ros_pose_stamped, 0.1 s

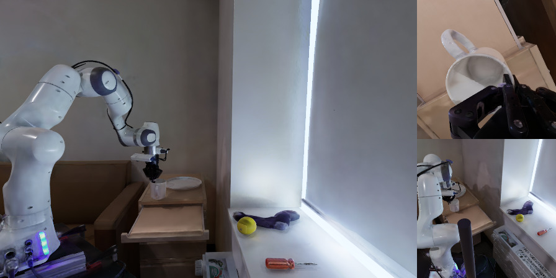R 610 180 125, -2 -1 -100, -14 99 -1, 6. Camera -197 -842 527, 79 61 -12, 61 -79 0
pose: {position: {x: 0.6104, y: 0.1802, z: 0.1252}, orientation: {x: 0.071, y: -0.997, z: 0.004, w: 0.013}}
gripper: {position: 0.0059}

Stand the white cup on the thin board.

pose: {position: {x: 0.6036, y: 0.1445, z: 0.1350}, orientation: {x: 0.052, y: -0.999, z: -0.001, w: 0.005}}
gripper: {position: 0.0000}
